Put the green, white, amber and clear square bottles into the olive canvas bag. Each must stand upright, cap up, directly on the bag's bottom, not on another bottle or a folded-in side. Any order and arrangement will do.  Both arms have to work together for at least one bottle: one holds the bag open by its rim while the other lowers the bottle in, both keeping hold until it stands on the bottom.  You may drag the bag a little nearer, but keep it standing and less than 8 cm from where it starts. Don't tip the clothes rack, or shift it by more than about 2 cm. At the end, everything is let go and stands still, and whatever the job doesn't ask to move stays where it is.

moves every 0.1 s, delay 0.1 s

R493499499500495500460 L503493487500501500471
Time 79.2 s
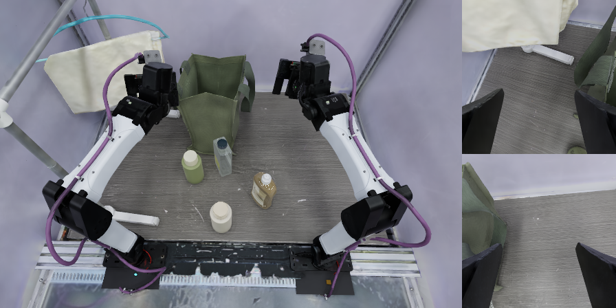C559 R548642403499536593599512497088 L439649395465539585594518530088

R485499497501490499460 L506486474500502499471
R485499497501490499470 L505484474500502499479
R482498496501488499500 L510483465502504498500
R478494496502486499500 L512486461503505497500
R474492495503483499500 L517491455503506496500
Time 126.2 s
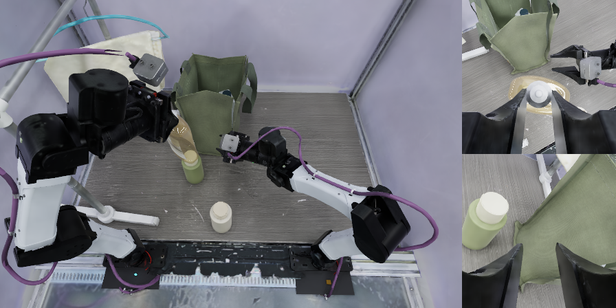C559 R490670363409514540525441577040 L468611342543542580587502451030

R505494490515501506500
R504496493512501505500
R504498494510502505500
R505499493509502504500
R505502492509501504500
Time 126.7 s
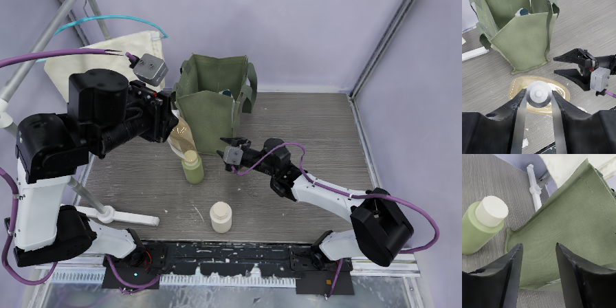C559 R490670359408505539525432569040 L468611342543542580587502451030

R505502492509502504500
R505501494507502503500
R504499496505502503500
R504499498503503502500
R505500499502503502500
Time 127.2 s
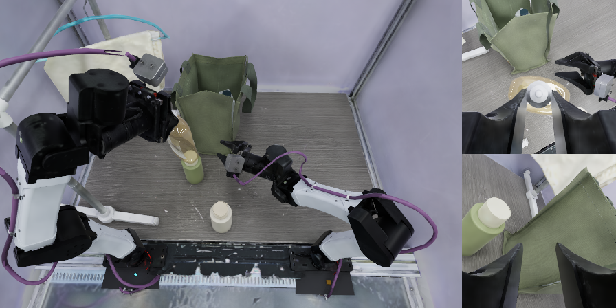C559 R490669358407500538526428565040 L468611342543542580587502451030

R505503499501503501500
R505503499501503501500
R504503499
R502501500
hold
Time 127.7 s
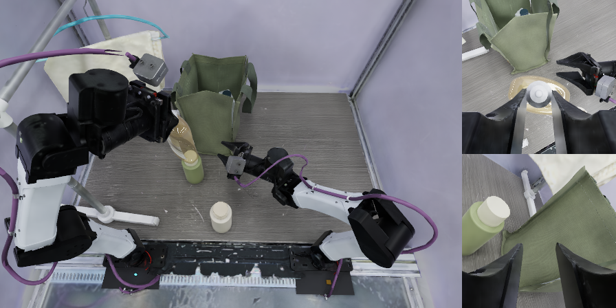C559 R491670357408499539528428564040 L468611342543542580587502451030

hold
hold
hold
hold
hold
R500501500499499499460 L504499515502495499490
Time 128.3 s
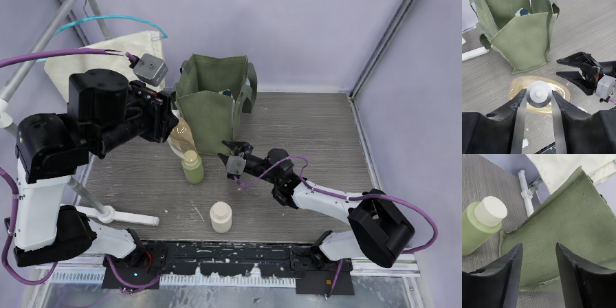C559 R491670357409499540529428563040 L468611342543542580587502451030

R500501500499499499460 L508498529504491498490
R500501500499499499474 L509497530504490498490
L511494539506488497490
L511491543507486496490
L510489547509484494490
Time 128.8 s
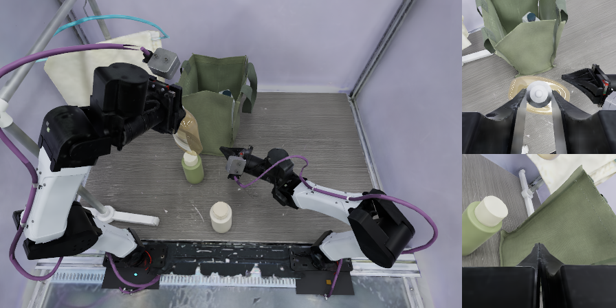C559 R491670357409499540529428563000 L472613352535541584591504459030

L506489539508486494490
R499498500 L505492539507487494490
R499497500 L503496539506488495490
R499496500 L503499544505488495490
R499496500 L503501537504490496490
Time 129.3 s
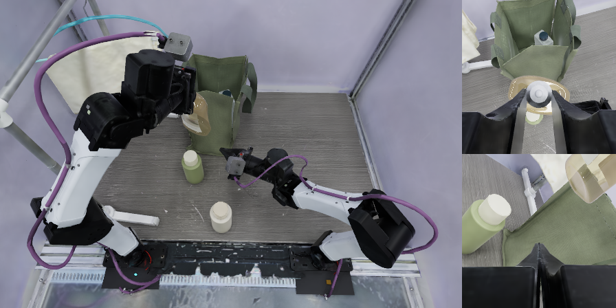C559 R491671357408501540527428564000 L476614367523536590596504473030

R499496500 L504507536502493497490
R499496501 L502511534501495496490
R499497501 L501514537501496496490
R500497501 L501510531501498496490
R500497501 L506513530499500496490
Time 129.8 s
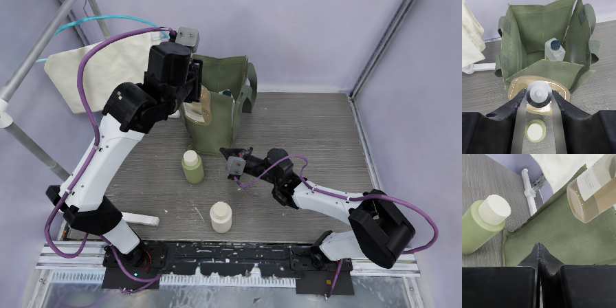C559 R491671357408500540527428564000 L476621380515537592598505482030

R500498501 L509515530499503496490
R500498501 L508519533498503496490
L506515527498503497490
L506516528498503497490
L507517528498503497490
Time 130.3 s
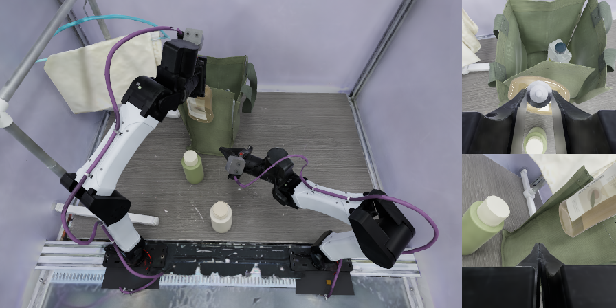C559 R491670357408500540528428564000 L477632393513543589599504484030

L507517532498503497490
L505513527499503497490
L505515528499503497490
L504513528500503497490
L504512531501503497490
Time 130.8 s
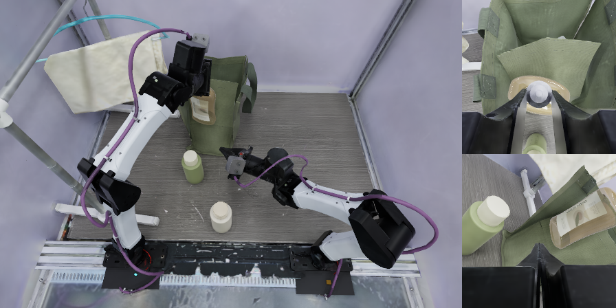C559 R491670357408500540528428564000 L479644403513549586599503484030

L503508527501503497490
L503513527501503498490
L500521527499503499490
L498530530
L497531526497502501490
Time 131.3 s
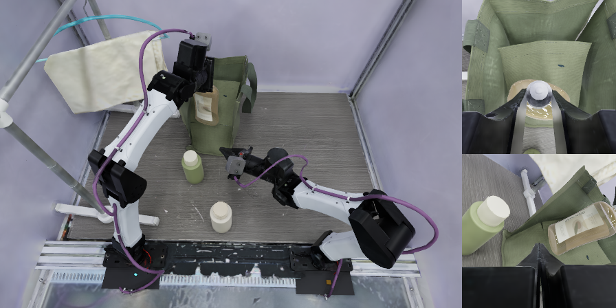C559 R491670357408500540528428564000 L481649413516547587598499482030

L497540524496502503490
L496548522495502504490
L495555523496502504490
L495549520496502504490
L495549517497502503490
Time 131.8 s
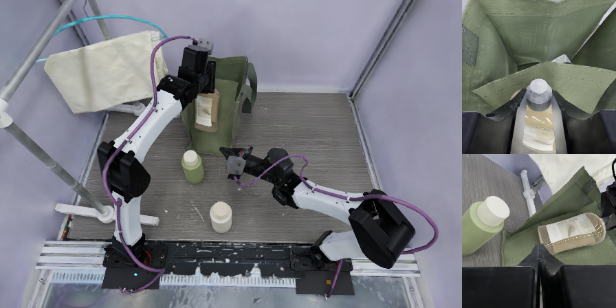C559 R491670357408500540528428564000 L481664420515551585599500483030

L498536515
L500527514503502498490
L500522513503502497490
L500518510502502497490
L500520507
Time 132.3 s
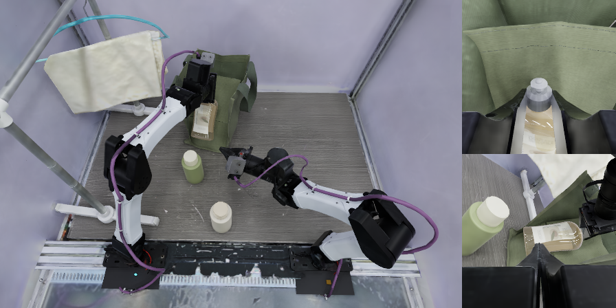C559 R491670357408500540528428564000 L480674424514549586598503483030

L500522503498502499490
L499524501497502499490
L499526499496502499490
L498528497495502500490
L498531495493502500490
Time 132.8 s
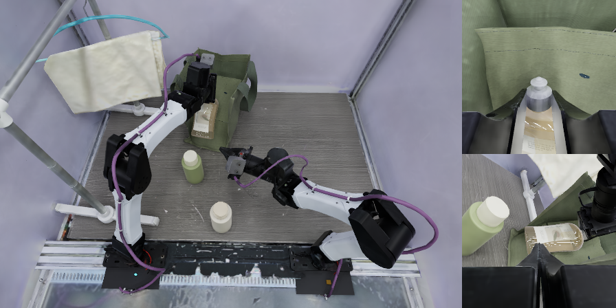C559 R491670357408500540528428564000 L480675426515544589598502483030

L497534494492502500490
L497535493491502501490
L497535493490502501490
L497535493490502501490
L497536492489502501490
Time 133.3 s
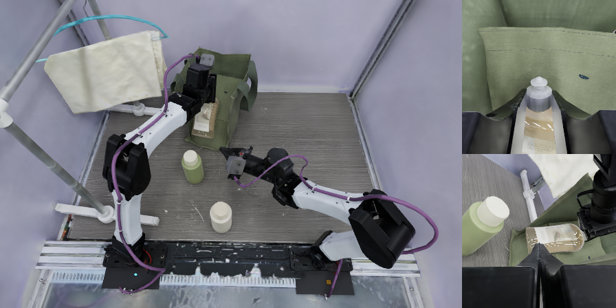C559 R491670357408500540528428564000 L481675427515542590598501483030

L497535492489502501490
L497536492489502502490
L497536492489502502490
L497535492489502501490
L496536492489502501490
L496526491489502502490
L496517490488502502490
L496508488488502502490
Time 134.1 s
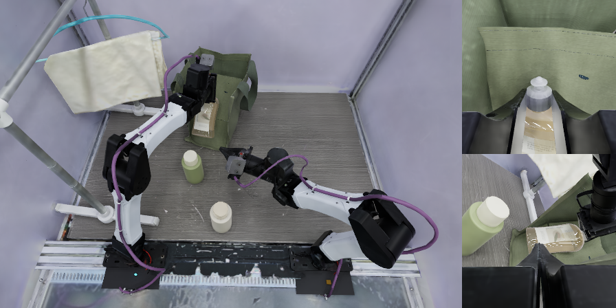C559 R491670357408500540528428564000 L481675427515541590598501483030

L496499487489502501490
L496487485491502501490
L496475483493502500490
L495464477495502499490
L495457471496503499490
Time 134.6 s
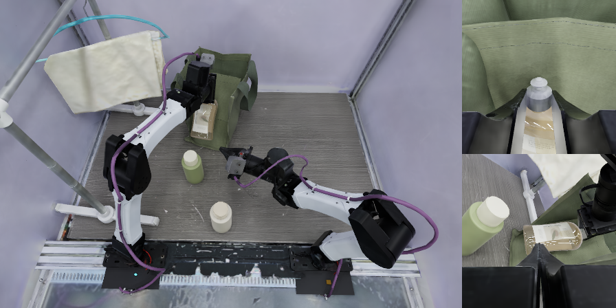C559 R491670357408500540528428564000 L480674424514549586598503483030

L494451465497503498490
L494441459499503498490
L493430455502503496490
L495435463503503496490
L497437462503503496490
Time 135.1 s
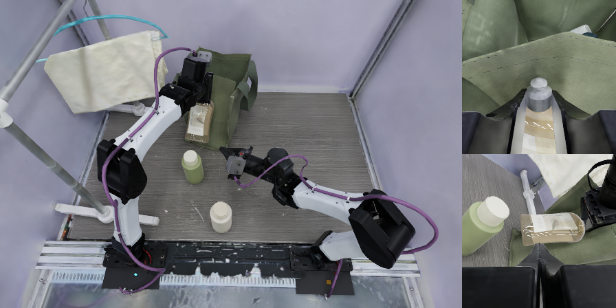C559 R491670357408500540528428564000 L477666416513552584598504482030

L496443460502503496490
L495449455500503497490
L493449449500502498490
L492446447501502498490
L490446445501502497490
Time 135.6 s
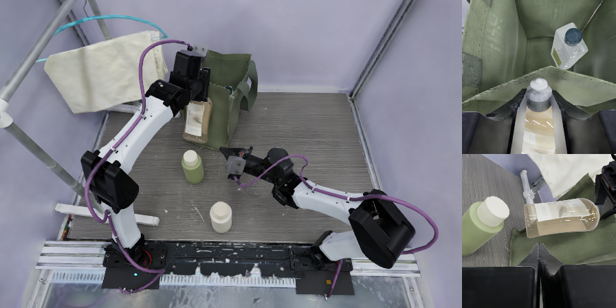C559 R491670357408500540528428564000 L476654406516552584598503479030

L489447445501502497490
L487450445
L487454445
L487457445
L487460445500501499490
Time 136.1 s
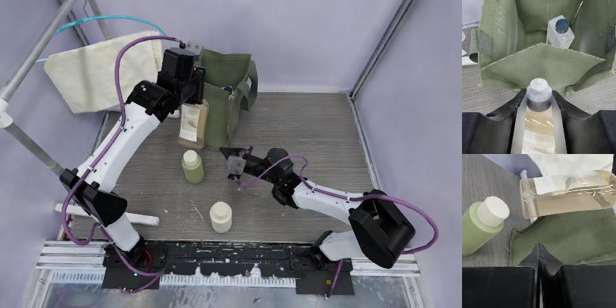C559 R491670357408500540528428564000 L475641391519550584597502477030

L486462447
L485464449
L485472461
L486480471
L487488480
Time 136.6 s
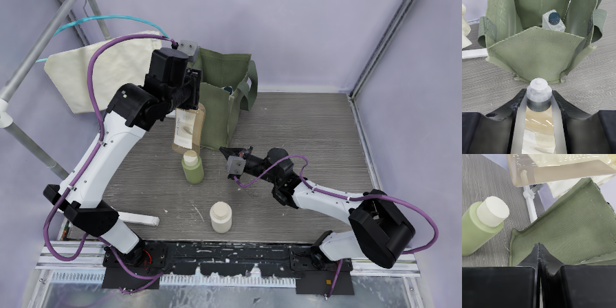C559 R491670357408500540528428564000 L474632379520549585597502476030

L489492484
L491491486
L492490486
L493490487
L494491490
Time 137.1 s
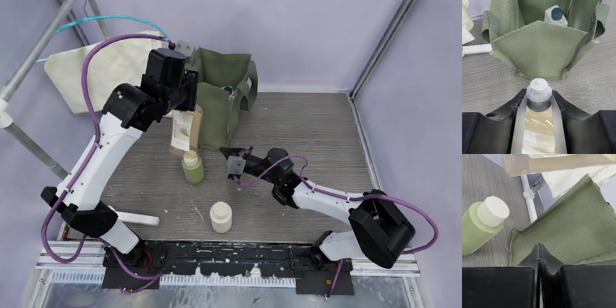C559 R491670357408500540528428564000 L472631377519551584597502477030

L496494493
L499498498
L502503501
L503505503
L503504503
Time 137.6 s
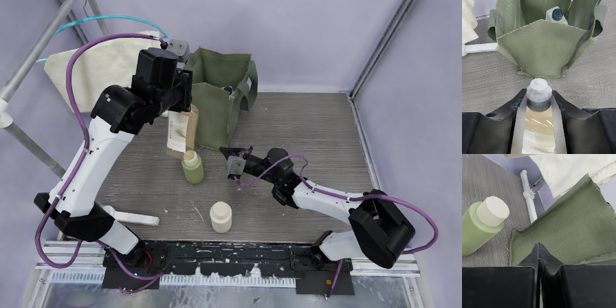C559 R491670357408500540528428564000 L470629375520549585597501477030

L503504504
L503504504
L503504504
L502504503
L502504503
L502502502
L501501502
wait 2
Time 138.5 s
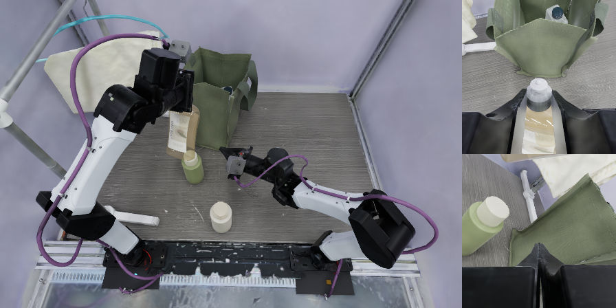C559 R491670357408500540528428564000 L471630375519551584597502477030

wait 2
R501492506495501501540 L499499499499501500506
R503485512489502502540 L498499498497501500500
R505475520482504502540 L497499496495501501500
R507468523476504503514 L497501494494501501500
R508469523471504503510 L496504493492501501500
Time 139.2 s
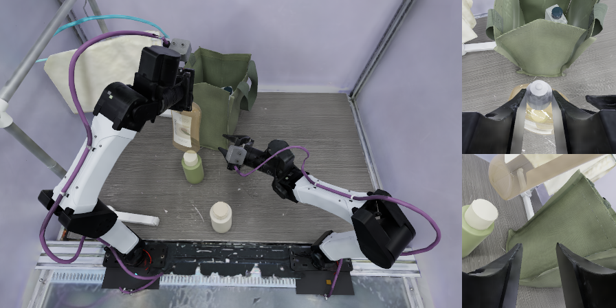C559 R492662364410501543533435569047 L471629375519552583597502476031

R509472522467503502500 L494505492492501501500
R507479522465502501500 L492504490491501501500
R504485523463502500500 L492503489492501501500
R500504514469501499500 L494502492494500500500
R498510515469501498500 L496503494495500500500
